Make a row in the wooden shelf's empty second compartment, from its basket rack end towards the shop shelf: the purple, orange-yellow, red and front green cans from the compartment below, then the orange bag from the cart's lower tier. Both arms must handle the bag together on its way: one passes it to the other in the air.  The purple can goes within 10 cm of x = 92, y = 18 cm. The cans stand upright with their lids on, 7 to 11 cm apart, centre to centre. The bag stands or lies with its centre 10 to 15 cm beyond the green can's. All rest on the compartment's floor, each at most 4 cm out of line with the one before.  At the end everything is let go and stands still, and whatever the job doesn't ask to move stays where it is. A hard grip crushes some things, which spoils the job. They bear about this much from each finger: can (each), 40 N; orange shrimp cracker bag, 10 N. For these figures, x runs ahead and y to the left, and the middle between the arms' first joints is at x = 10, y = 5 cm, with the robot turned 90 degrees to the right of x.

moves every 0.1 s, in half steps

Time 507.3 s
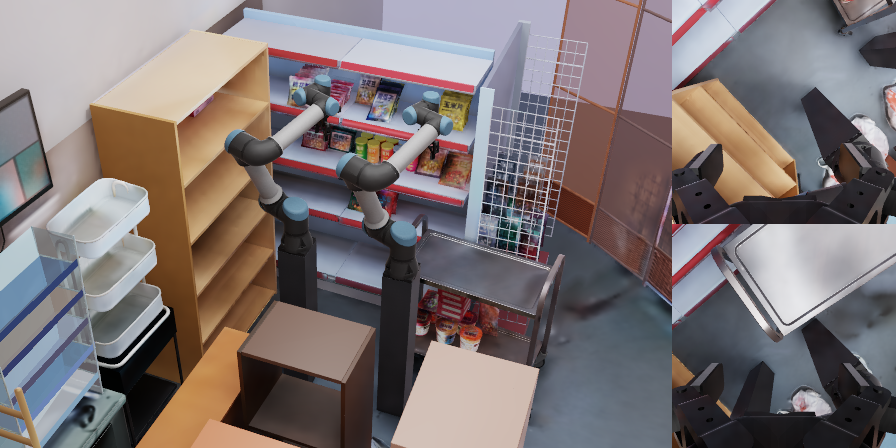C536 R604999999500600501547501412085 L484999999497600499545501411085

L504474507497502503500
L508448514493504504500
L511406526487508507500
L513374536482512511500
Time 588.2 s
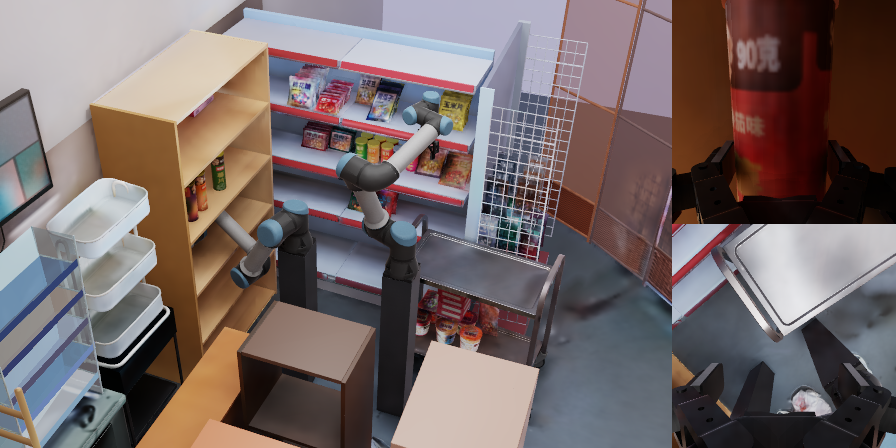C536 R604999999500600501547501412085 L288999999445500416416500555064

L501494498500500500492
L502488501500500500492
L515474519
L526462539
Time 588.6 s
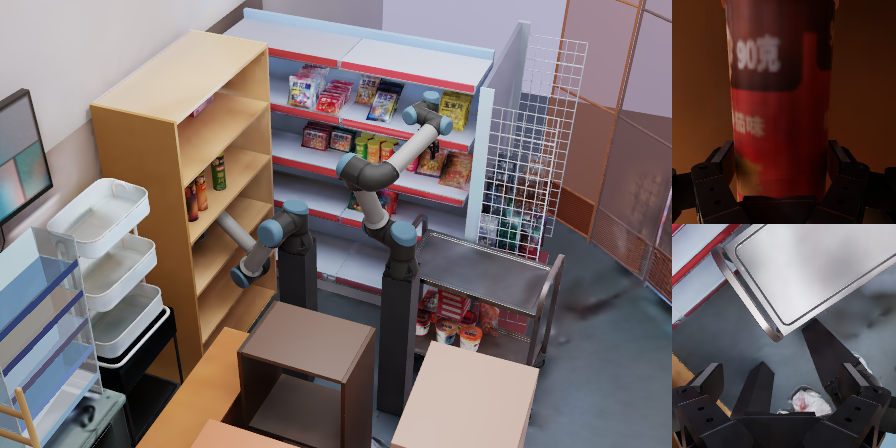C536 R604999999500600501547501412085 L288999999445500416416501555064

L524464537
L520472530
L513482519
L509490510
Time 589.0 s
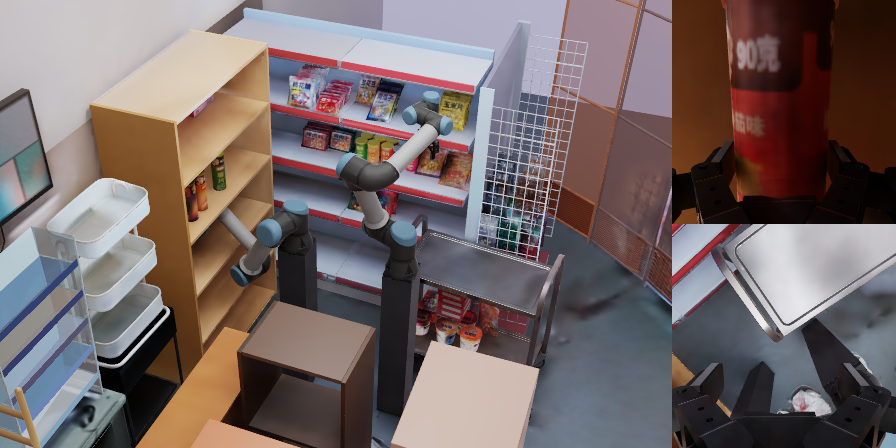C536 R604999999500600501547501412085 L290999999445500416416501555064

L505494505
L503494503
L502496501
hold
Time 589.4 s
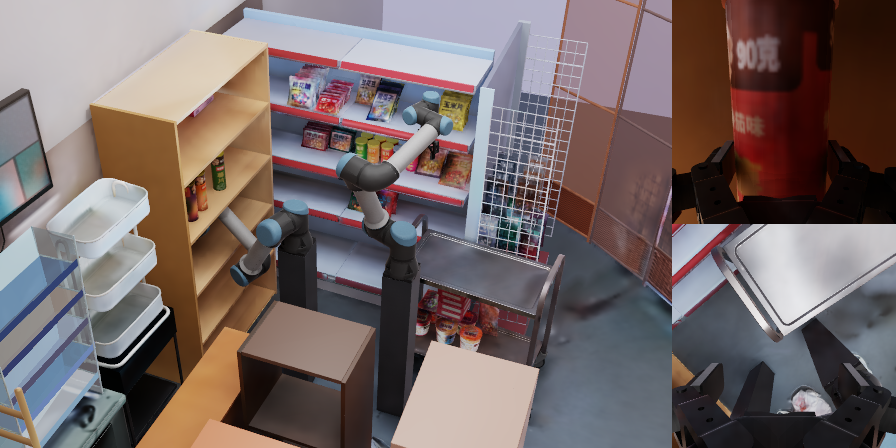C536 R604999999500600501547501412085 L291999999445500416416500555064

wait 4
L504502509
L522502538
L550502580500502500490
L587504628500504500490
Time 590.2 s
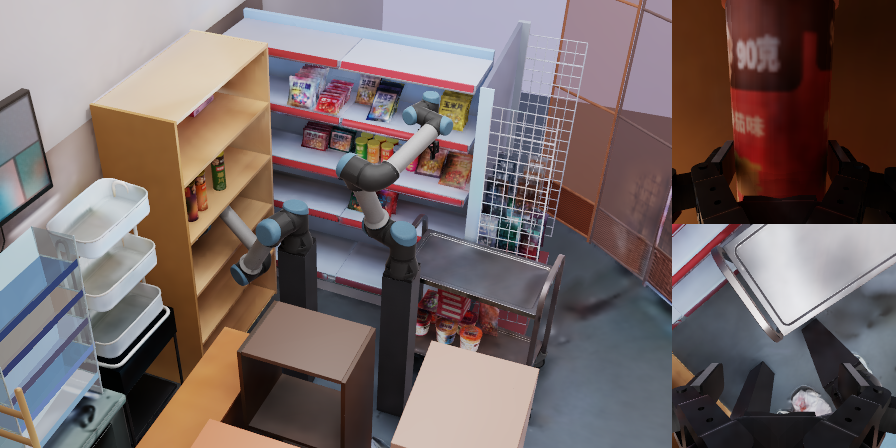C536 R604999999500600501547501412085 L293999999445500416416500555064

L629506673500506500490
L675510707500508500490
L650510666500508500490
L684510678500508500490
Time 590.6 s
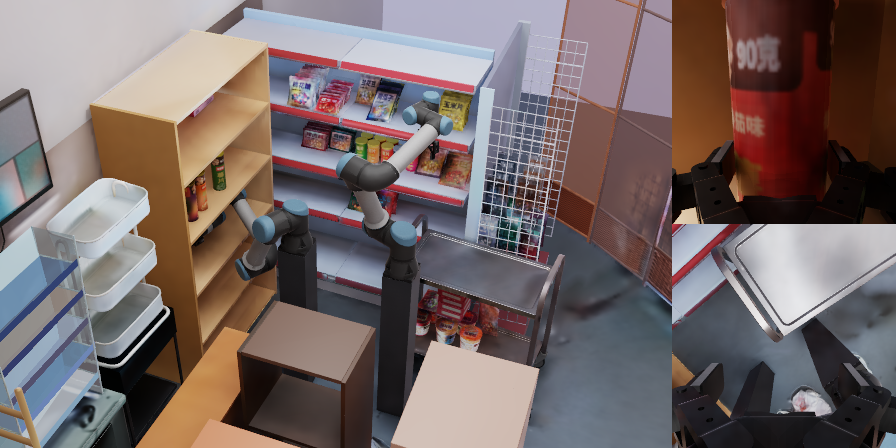C536 R604999999500600501547501412085 L310999999443500418418500557064

L718510681500510500490
L681510643500508498490
L722510649498508499490
L754510645498510499490
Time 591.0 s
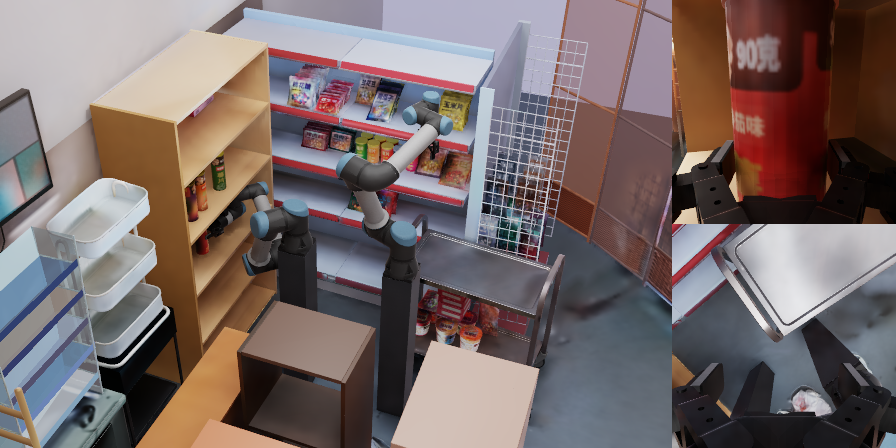C536 R604999999500600501547501412085 L334999999440500420420499560064

L710510611498508499490
L742508605498510500490
L763508591498510500490
L713508565498508500490
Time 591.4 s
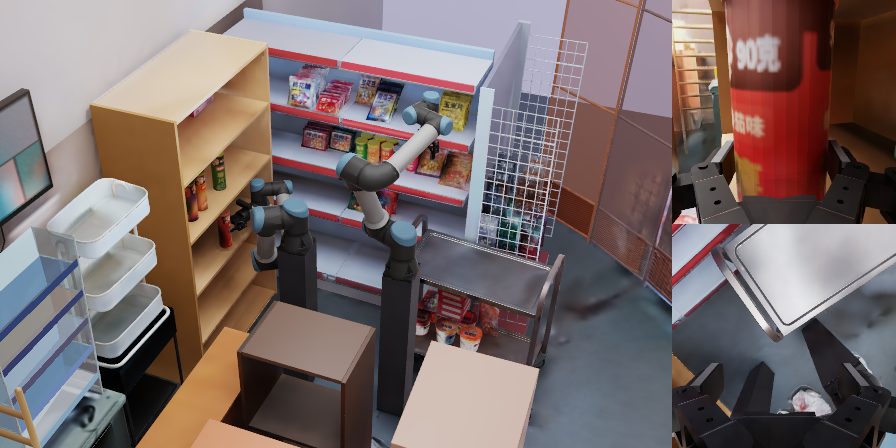C536 R604999999500600501547501412085 L362999999437500422422500563064

L733508554500508500490
L737508538500508500490
L742506525500508500490
L730506511498508500490
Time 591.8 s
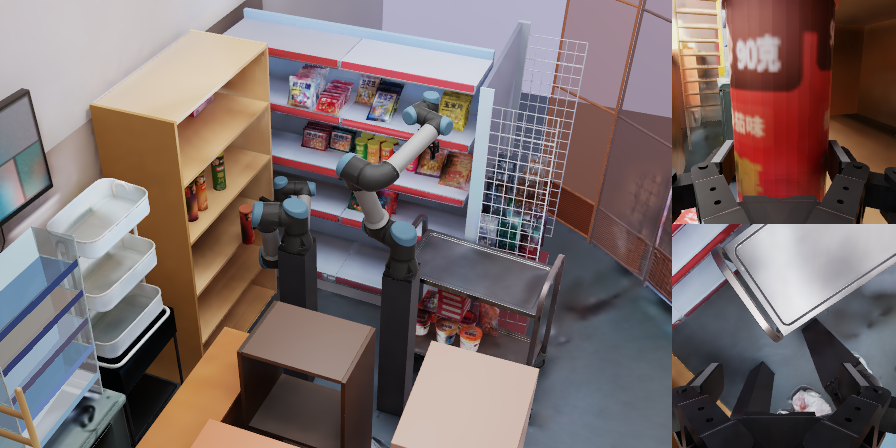C536 R604999999500600501547501412085 L391999999434501425425500566064

L698506501498506500490
L647504493
L595504492
L554504492
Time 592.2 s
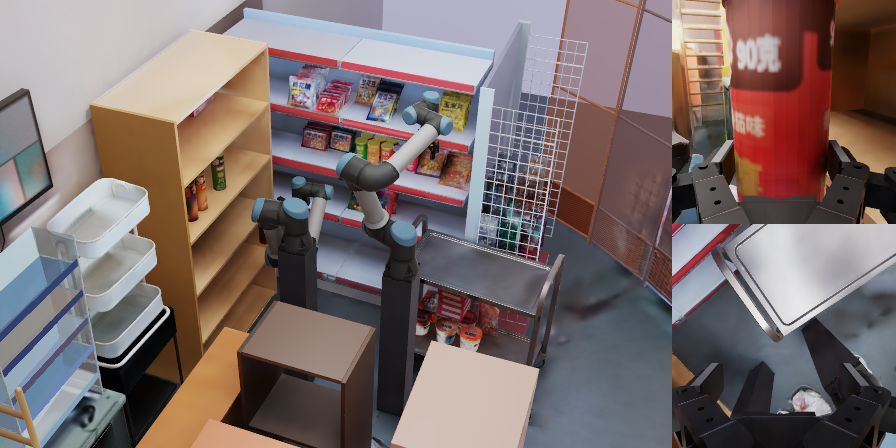C536 R604999999500600501547501412085 L410999999433501426426500567064

L528504495
L513504495
L505502497
L501502496
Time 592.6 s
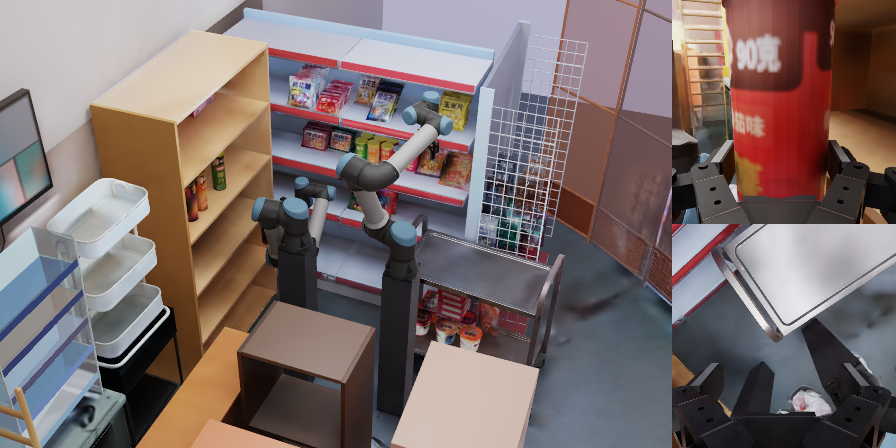C536 R604999999500600501547501412085 L413999999433500426426500567064

hold
hold
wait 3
L486468493500506500490
L474436486500510500490
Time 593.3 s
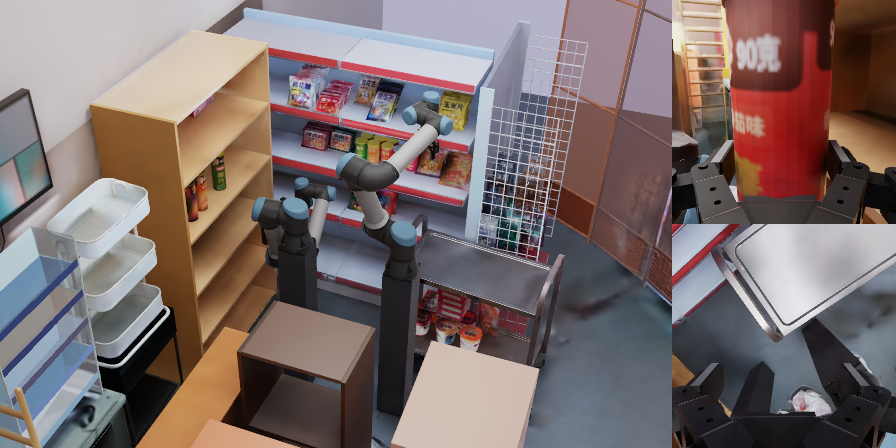C536 R604999999500600501547501412085 L412999999432500426426500568064

L459398477500516500490
L449370472500520500490
L442350467502524500490
L437336465502526500490
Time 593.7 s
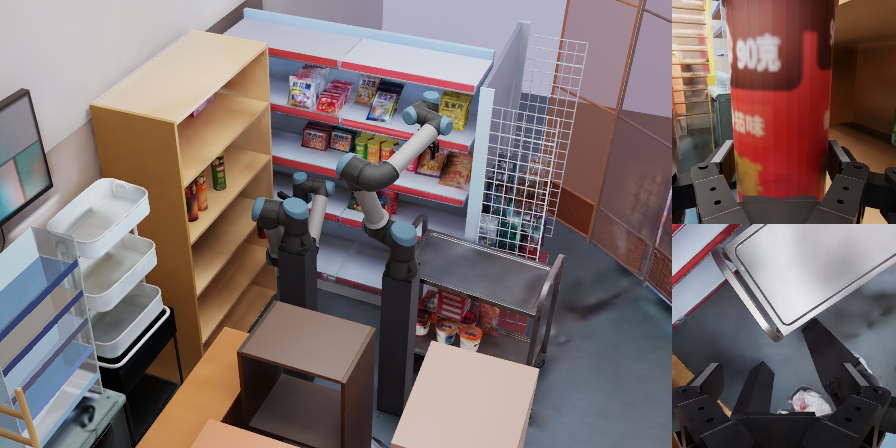C536 R604999999500600501547501412085 L407999999427499432432500573064

L449372472502520500490
L449368472502520500490
L447364470502520500490
L442350467500522500490
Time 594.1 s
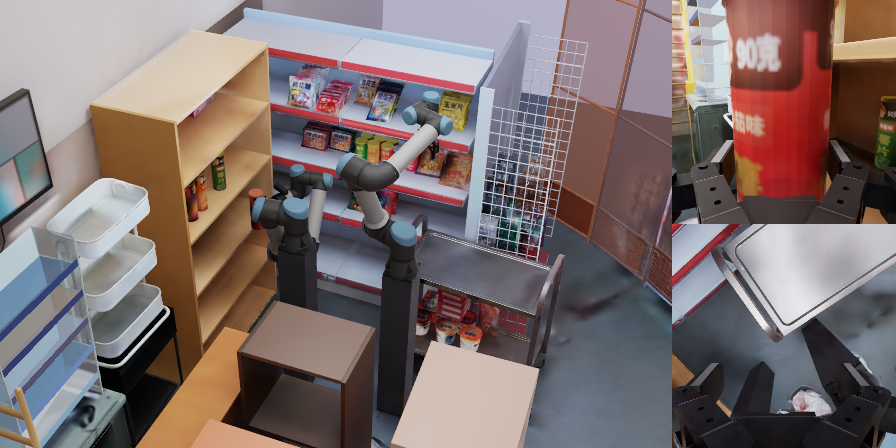C536 R604999999500600501547501412085 L400999999421500439439500579064

L437336465500524500490
L451372471500518500490
L449368470502520500490
L446364468502520500490
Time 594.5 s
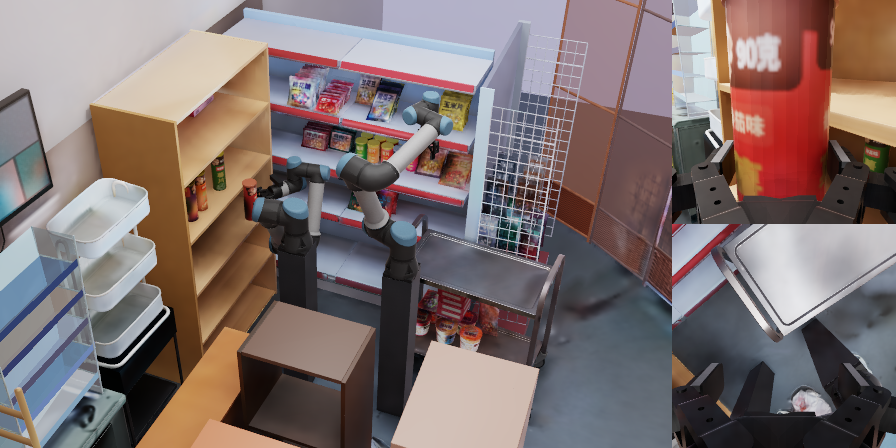C536 R604999999500600501547501412085 L394999999416499446446500584064

L442350465502522500490
L437336463502524500490
L451372469502520500490
L442378474500526500490
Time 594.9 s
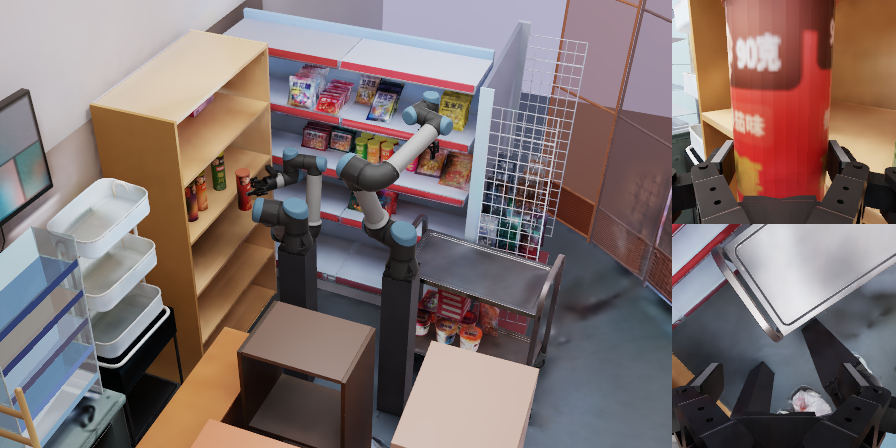C536 R604999999500600501547501412085 L387999999411499454454500589064

L430382479500534500490
L431404487500536500490
L434426494502536500490
L442448500502532500490
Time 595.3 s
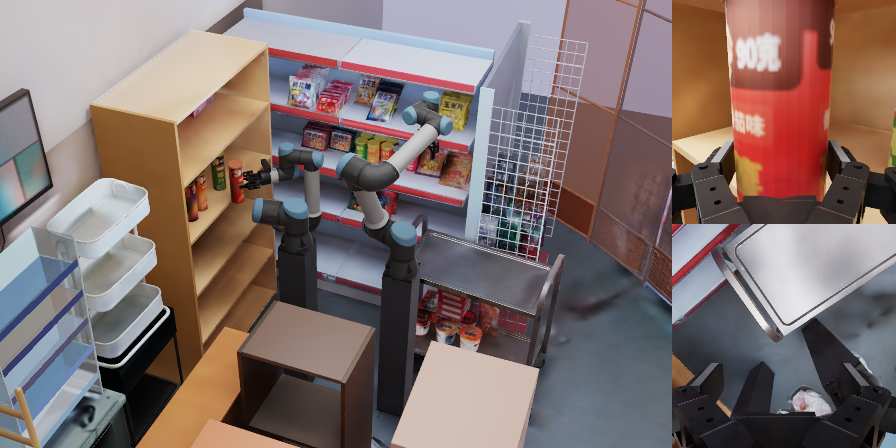C536 R604999999500600501547501412085 L379999999406499466466500594064

L449464503502530500490
L462476504502522500490
L463484508500524500490
L461488510500524500490
